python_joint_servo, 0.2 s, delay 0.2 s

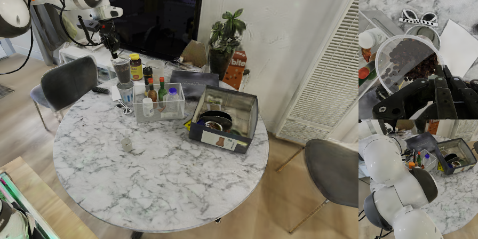R joints 35 46 -14 -61 2 105 28, 685 309 271, 0 -14 -99, 8 99 -14, 4. Camera 131 -473 735, 59 41 -70, 59 -81 3
arm.servo_j([0.611, 0.811, -0.247, -1.063, 0.041, 1.838, 0.494])
arm.gripper.move(0.004)

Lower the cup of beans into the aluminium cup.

arm.servo_j([0.617, 0.837, -0.244, -1.135, 0.037, 1.937, 0.505])
arm.gripper.move(0.000)
